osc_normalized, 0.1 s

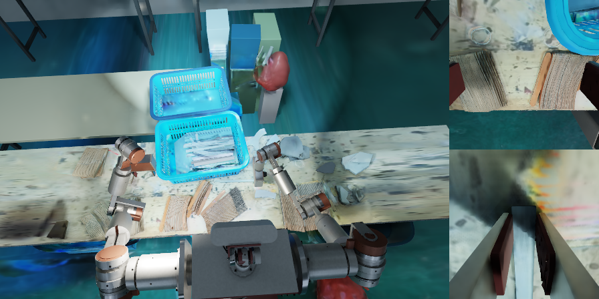R 511 -155 15, 0 0 -100, -100 4 0, 15. L 473 428 261, 2 0 -100, 0 -100 0, 84. Camera -82 42 1402, 51 -1 -86, -6 -100 -2

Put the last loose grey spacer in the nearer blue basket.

[0.000, 0.000, 0.000, 0.000, 0.000, 0.000, 0.74, 0.000, 0.000, 0.000, 0.000, 0.000, 0.000, -1.00]
